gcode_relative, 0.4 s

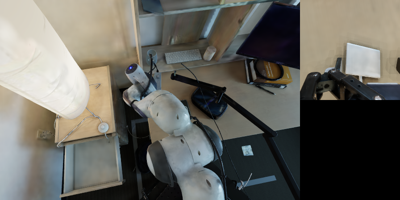R 582 -363 59, -28 -23 -93, -68 73 3, 88. Camera 324 -60 981, 26 -27 -93, -71 -70 0

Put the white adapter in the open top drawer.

G91 G1 X0.0 Y0.0 Z0.0 A0.0 B0.0 C-0.3 S87.8
